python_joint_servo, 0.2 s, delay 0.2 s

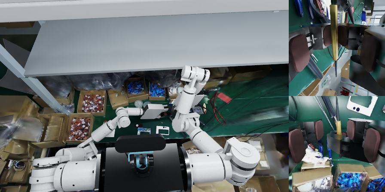R joints 157 -114 -73 -86 151 -148 -18, 417 -267 136, -2 18 -98, -10 98 18, 57. L joints -107 -99 150 -95 -33 48 -66, 456 -269 92, 13 -90 -42, 3 -42 91, 16. Camera -101 -11 1277, 52 -2 -86, -6 -100 -2
right.servo_j([2.734, -1.987, -1.271, -1.503, 2.632, -2.576, -0.319])
right.gripper.move(0.057)
left.servo_j([-1.864, -1.730, 2.613, -1.652, -0.583, 0.844, -1.155])
left.gripper.move(0.016)

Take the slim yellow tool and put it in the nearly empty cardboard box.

left.servo_j([-1.952, -1.688, 2.620, -1.687, -0.589, 0.950, -1.261])
